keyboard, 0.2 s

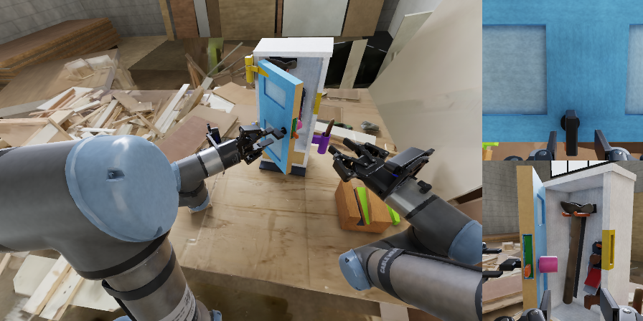R 229 402 393, -46 0 89, 89 -1 46, 51. L 43 403 456, 89 0 46, 0 -100 0, 40. Camera 734, -8 74 67, 99 10 0

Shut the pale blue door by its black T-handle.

R> x1 L> d9 w5
